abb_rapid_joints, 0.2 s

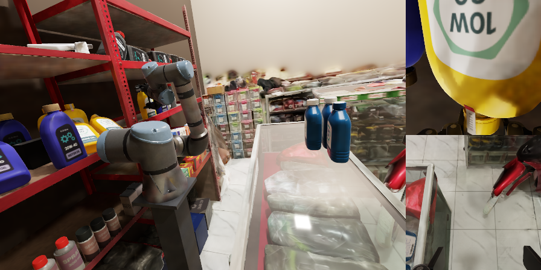R joints -72 -54 -113 -76 81 15, 381 -453 255, 47 -2 -88, 1 -100 2, 88. L joints 90 21 -128 81 37 21, 473 737 212, 54 80 26, -83 56 0, 38. Camera -464 40 178, 89 36 -27, 32 -93 -16
T_ROB_R: MoveAbsJ [-72.1,-54.4,-112.6,-76.4,80.7,14.9], vmax, fine, tool0;
T_ROB_R: g_MoveTo 87.6;
T_ROB_L: MoveAbsJ [89.8,21.4,-128.2,80.9,36.9,20.8], vmax, fine, tool0;
T_ROB_L: g_MoveTo 37.9;

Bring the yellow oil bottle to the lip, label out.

T_ROB_L: MoveAbsJ [89.5,21.6,-128.6,81.4,37.1,20.3], vmax, fine, tool0;
T_ROB_L: g_MoveTo 0.2;
